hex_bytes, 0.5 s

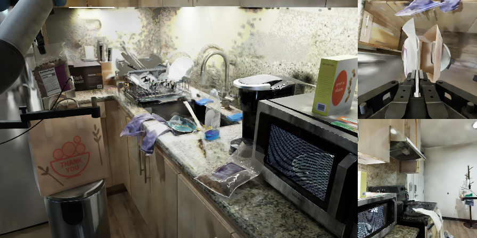R -513 148 1119, 2 92 40, 58 31 -75, 4. Camera 580, 0 36 93, 100 0 0

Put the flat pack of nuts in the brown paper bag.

7BF7DF97A77D8247EBFE9
